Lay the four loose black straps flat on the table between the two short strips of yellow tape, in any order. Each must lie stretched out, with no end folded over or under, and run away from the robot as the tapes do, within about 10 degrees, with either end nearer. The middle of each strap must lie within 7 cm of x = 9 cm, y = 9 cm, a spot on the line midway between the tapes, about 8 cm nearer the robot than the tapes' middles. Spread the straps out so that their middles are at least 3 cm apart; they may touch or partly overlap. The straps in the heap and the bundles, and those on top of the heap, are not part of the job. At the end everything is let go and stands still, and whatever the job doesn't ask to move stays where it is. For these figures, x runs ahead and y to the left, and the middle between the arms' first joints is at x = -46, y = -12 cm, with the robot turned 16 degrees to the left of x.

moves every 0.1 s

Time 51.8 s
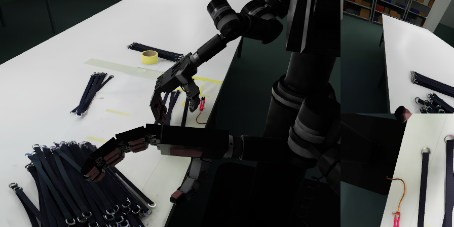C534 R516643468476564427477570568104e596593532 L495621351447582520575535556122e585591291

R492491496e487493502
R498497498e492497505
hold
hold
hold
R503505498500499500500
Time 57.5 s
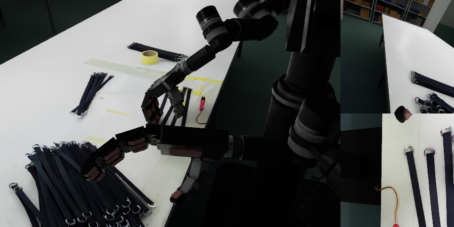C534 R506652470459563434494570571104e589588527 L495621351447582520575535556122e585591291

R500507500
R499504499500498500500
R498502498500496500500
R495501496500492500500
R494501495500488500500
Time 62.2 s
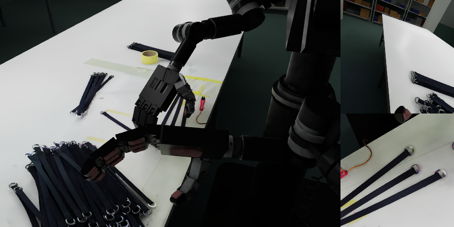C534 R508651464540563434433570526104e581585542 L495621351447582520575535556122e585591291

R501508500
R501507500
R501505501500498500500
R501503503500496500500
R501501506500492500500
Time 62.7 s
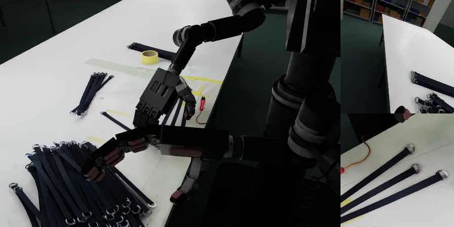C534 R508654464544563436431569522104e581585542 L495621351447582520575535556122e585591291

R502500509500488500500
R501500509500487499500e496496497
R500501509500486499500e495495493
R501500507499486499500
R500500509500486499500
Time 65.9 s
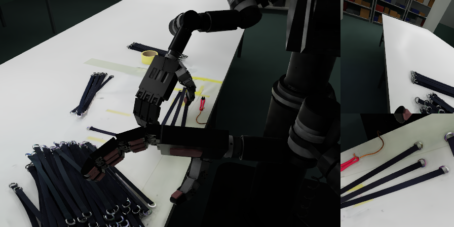C534 R508644470547563438432570519104e580584547 L495621351447582520575535556122e585591291

R500500498501517501500
R500500498501517501500
R500500498500517500500
R500501498500516500500
R500501497500516501500
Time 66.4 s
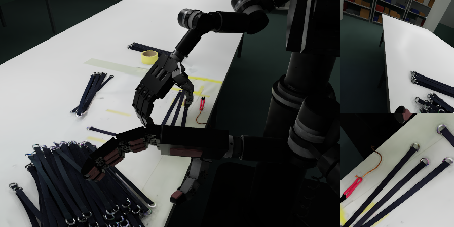C534 R508644470524563426442570541104e586589543 L495621351447582520575535556122e585591291

R500500497500517501500
R501500497500517500500
R501500496500517500500
R500500496500517500500
R501500496500517500500
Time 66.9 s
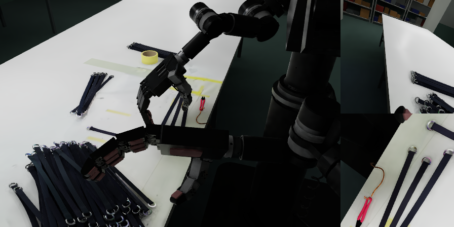C534 R508644468497563422458570558104e593592534 L495621351447582520575535556122e585591291

R501500496500516500500e504500485
R501500496500515500500e501498488
R499500499501509500500
R500500497500509500500
R500500497500514500500
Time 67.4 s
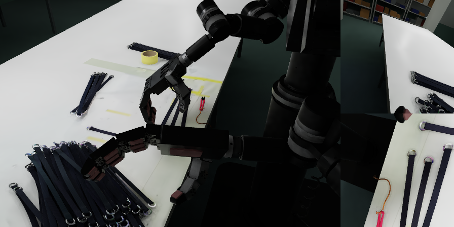C534 R507644467478563426474570567104e595591526 L495621351447582520575535556122e585591291

R501500497500510500500
R501500497500510500500e496496493
R500500498500515500500e494494490
R499499499501509500500
R501500498500509500500
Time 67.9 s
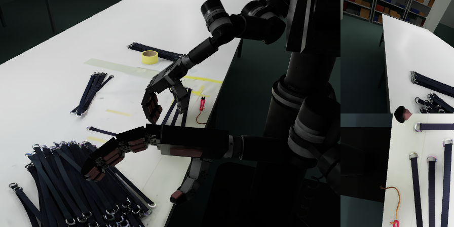C534 R508645466463563432489570571104e594589520 L495621351447582520575535556122e585591291

R500500498500515500500
R501500497500509499500e493493492
R500499497500505500500e491495499
R498500500501507501500
R500500499501504500500
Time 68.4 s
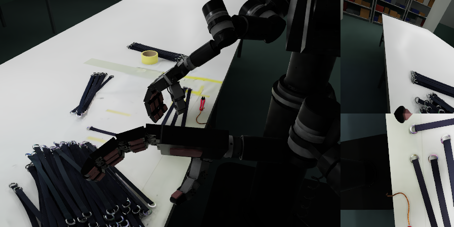C534 R508645465452563439501570572104e593586516 L495621351447582520575535556122e585591291

hold
hold
hold
R502505498
R504510495
R503509496
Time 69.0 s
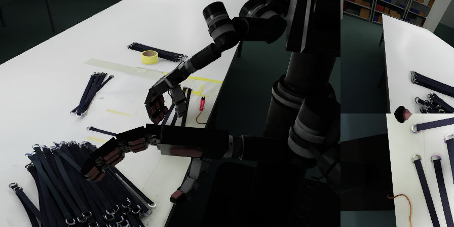C534 R508647464452563439501570572104e593586515 L495621351447582520575535556122e585591291

R503509496e497500504
R505511495500499500500e497501505
R503508498
R501506499
R500507500
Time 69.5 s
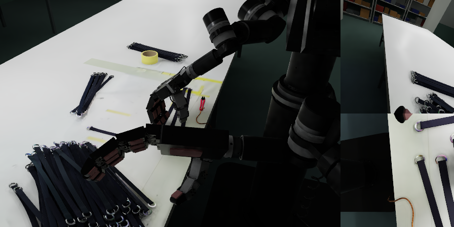C534 R510651463452563439501570572104e592586516 L495621351447582520575535556122e585591291

R501508500
R501507500
R501504502500498500500e497502508
R502502503500496500500e498504512
R503501507500492500500
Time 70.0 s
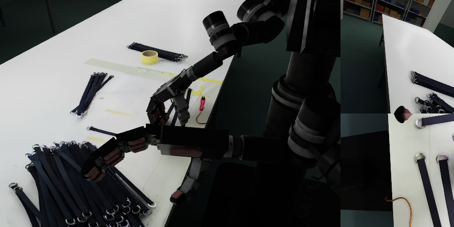C534 R510654463456563436497570572104e592588519 L495621351447582520575535556122e585591291

R506501509500488500500
R506502511500487500500
R505501512500486500500
R504501512500486500500
R504501512500487500500
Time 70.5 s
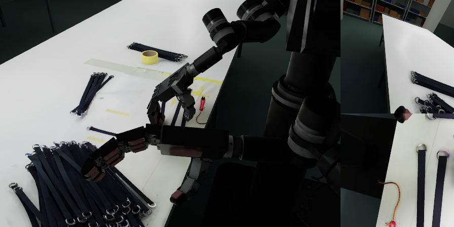C534 R513654468472563428480570569104e594592532 L495621351447582520575535556122e585591291

R504501512500486500500
R503501512500486500500
R502501511500487500500
R502501511500487500500e502502520
R501501511500486500500e502501519
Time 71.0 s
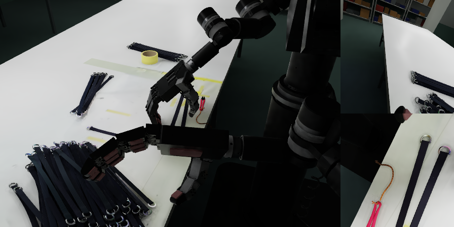C534 R515654473492564423462569561104e594594546 L495621351447582520575535556122e585591291

R501501510499486499500
R499501510500487499500
R498501510500487500500
R498501509500486500500e497497515
R498501510500486500500e497497512
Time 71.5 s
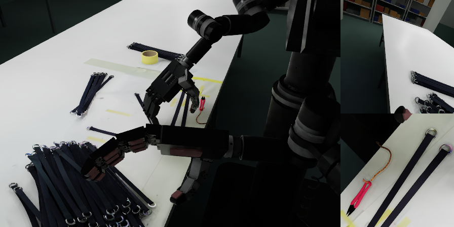C534 R514654478516564424445569547104e590591557 L495621351447582520575535556122e585591291

R498500507499487500500
R496500508500487500500
R495501508500486500500
R495501508500486500500e495497501
R495501507500487499500e499500493
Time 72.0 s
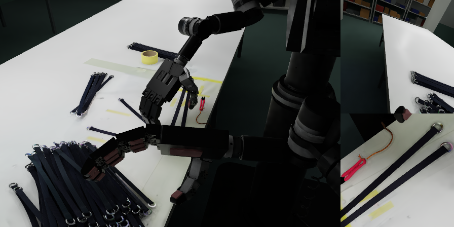C534 R512654482536564432434569530104e585588562 L495621351447582520575535556122e585591291

R496500503499487498500
R494500504500487499500
R493500504500488500500e494497488
R495500503500492500500e501502485
R498500499499495499500
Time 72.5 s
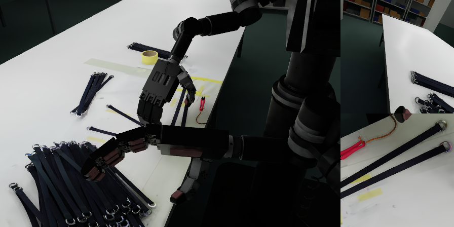C534 R509654484550564441430569516104e582586558 L495621351447582520575535556122e585591291

R499491500
R500483500
R497474493500504500500e499499497
R495468485500508500500e497498491
R497480489500505501500
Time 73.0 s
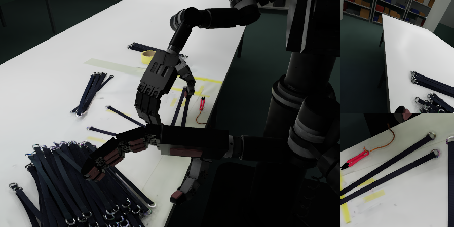C534 R508643481547563438431570519104e580585556 L495621351447582520575535556122e585591291

R498495498
hold
hold
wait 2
R504505498
R508509497500501500500
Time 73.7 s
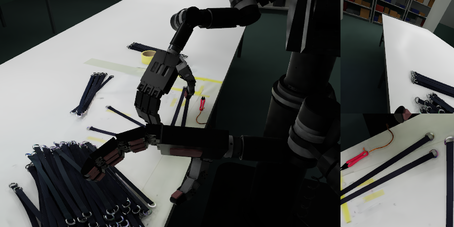C534 R509644480546563438431570520104e581585556 L495621351447582520575535556122e585591291

R509511497
R507509498
R507509498500502500500
R508510497
R510511497
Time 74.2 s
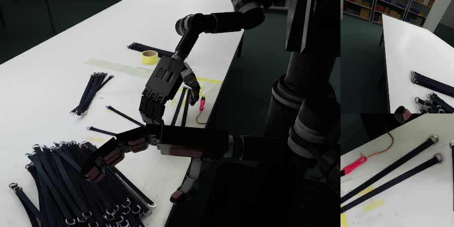C534 R513649478545563437431570521104e585588556 L495621351447582520575535556122e585591291

R508509498500501500500
R504507499
R501507500
R500508500
R500507499
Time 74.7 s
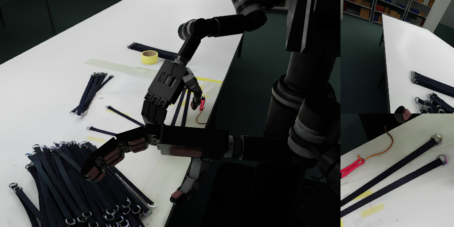C534 R515653478544564436431569522104e587590555 L495621351447582520575535556122e585591291

R500504500500498499500
R500502502500496499500
R498501504500493500500
R496501505500490500500e494496496
R495501504500489500500e492494492
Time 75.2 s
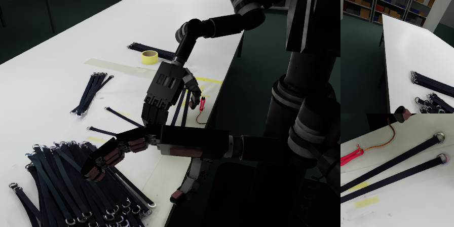C534 R514654480551564442429569514104e585588554 L495621351447582520575535556122e585591291

R495500503499489499500
R493500502500489499500
R492500501500489500500
R492500500500489500500
R491500498500489499500
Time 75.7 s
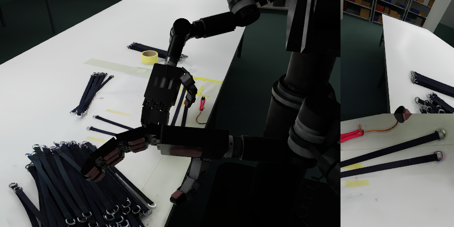C534 R509654481563564456428569497104e577582549 L495621351447582520575535556122e585591291

R493500497500492499500
R495499497500496499500
R497497499
R500495500
R500493500
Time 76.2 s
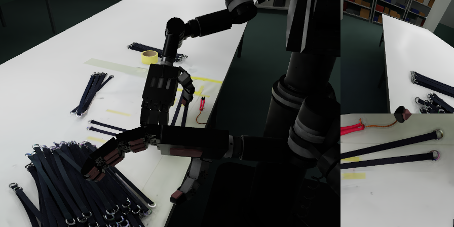C534 R508653480567563460429570492104e573579545 L495621351447582520575535556122e585591291

R500493500
R500481500
R499469501
R498480502e500500503
R499495501e503503497
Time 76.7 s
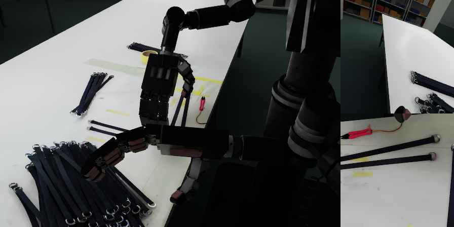C534 R507644480566563460429570493104e572578548 L495621351447582520575535556122e585591291

hold
hold
hold
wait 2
R501500500500503500500
R501500499500506500500
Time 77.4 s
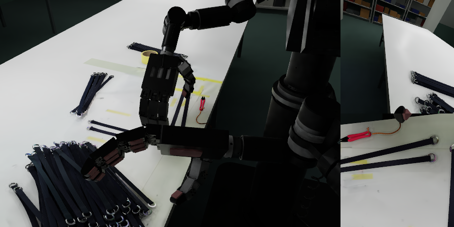C534 R508644480565563458429570495104e574579548 L495621351447582520575535556122e585591291

R503501499500512501500
R505501499500516501500
R505502500500517500500
R505502499500517500500
R505501499500517501500
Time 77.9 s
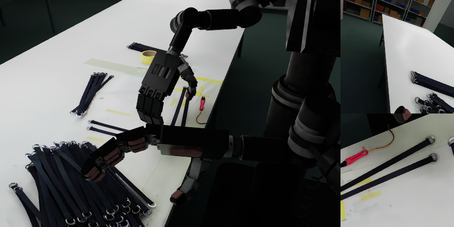C534 R510644479549563439431570517104e582586553 L495621351447582520575535556122e585591291

R505501499500517501500
R505501499500517500500e519513495
R505501498500517500500e519513491
R505501497500517500500
R505501498501517501500
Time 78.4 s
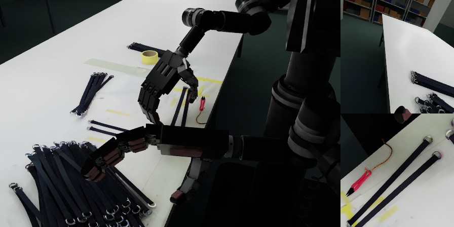C534 R513644478526563427440570539104e592592550 L495621351447582520575535556122e585591291

R506500497501517501500
R506500497500517500500
R506500497500518500500
R506500497500517500500
R504500497500509500500
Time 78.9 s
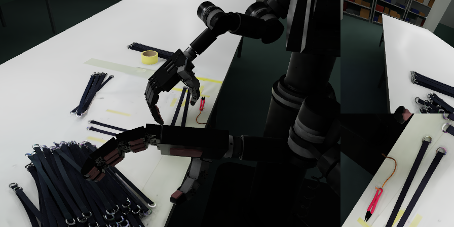C534 R515644477501563423455570556104e601597540 L495621351447582520575535556122e585591291

R504500498500509500500
R504500498500513500500
R504501497500510500500
R503500498500509500500e504501493
R503500498500511500500e504500492
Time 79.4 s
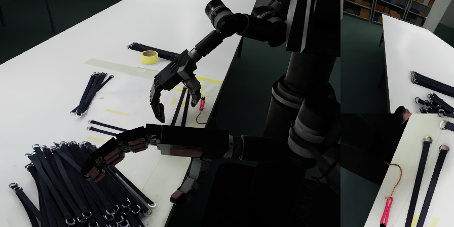C534 R517645476487563423467570563104e605597534 L495621351447582520575535556122e585591291

R503500498500510500500
R503500498500506500500
R502500499500506500500
R502500499500507500500
R503500498500507500500
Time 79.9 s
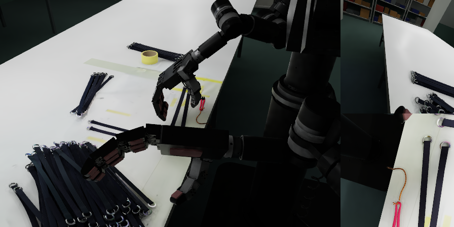C534 R518645475474563427478570568104e608597528 L495621351447582520575535556122e585591291

R503500498500507500500e499499497
R502500499500506500500e496499501
R501500500501506500500
R502500499500507500500
R503500498500507500500
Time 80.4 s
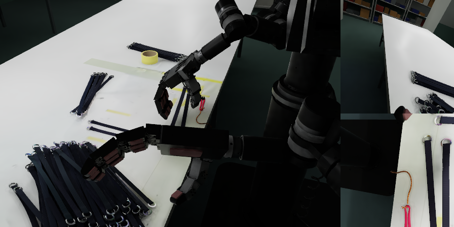C534 R519645475465563431487570570104e608597525 L495621351447582520575535556122e585591291

R503501499500507500500
R502500498500506500500e495498500
R502500498500506500500e493498501
R501500500501507500500
R501500500500504500500
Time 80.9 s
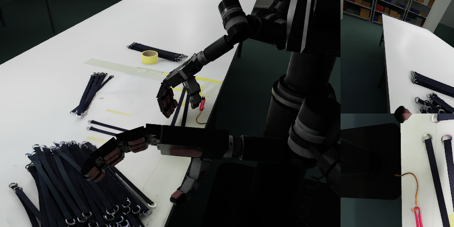C534 R520645475457563436496570571104e608596523 L495621351447582520575535556122e585591291

hold
hold
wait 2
R502505497
R505511495501500499500
R504509497
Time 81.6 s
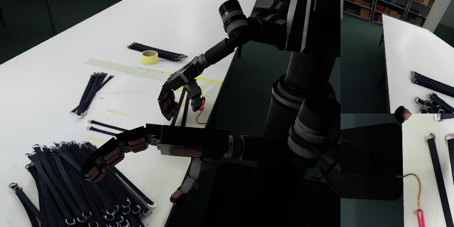C534 R521647473457564436496570572104e608596522 L495621351447582520575535556122e585591291

R504508496
R505510495e498501506
R505508497e495501508
R501507501
R500507500
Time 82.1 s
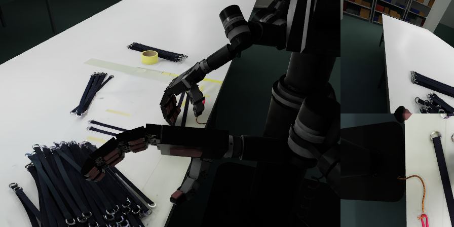C534 R523652472457564436496570572104e608596524 L495621351447582520575535556122e585591291

R500507500
R500507500
R500505501500498500500
R501503503500496500500e494502514
R500501505500492500500e492503523
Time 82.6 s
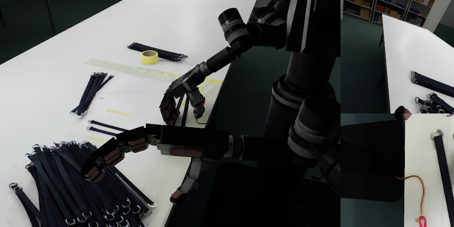C534 R523654472460564434493570571104e607597528 L495621351447582520575535556122e585591291

R499500508500487500500
R499501509500486500500
R499501509500486500500
R498500509500485500500
R498501510500485500500
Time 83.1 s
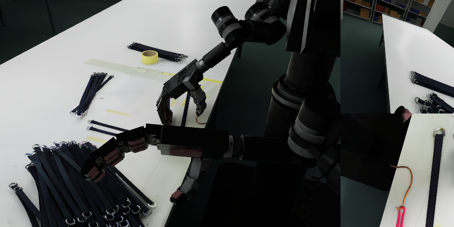C534 R523654476478564426475570567104e604598540 L495621351447582520575535556122e585591291

R497501511500486500500
R497500510500486500500
R496500510500485500500
R496501510500485500500
R495501511500486500500
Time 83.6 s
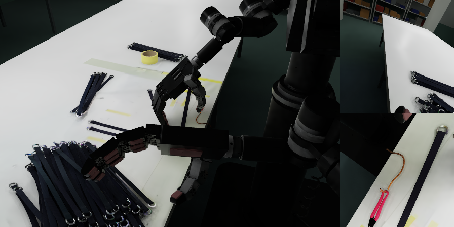C534 R521654480503563423455570556104e598596556 L495621351447582520575535556122e585591291

R495501510500486500500
R494500510500486500500e491493517
R494500510500485500500e492494513
R495501508500486500500
R494501508500486499500
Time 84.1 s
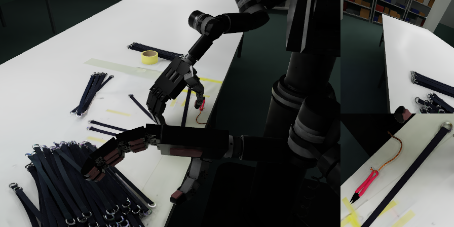C534 R518654485525564427441569541104e592591565 L495621351447582520575535556122e585591291

R493500508500485499500
R493500508500486500500e493495502
R494501507500486500500e498500495
R495501503499486499500
R494500504499486499500
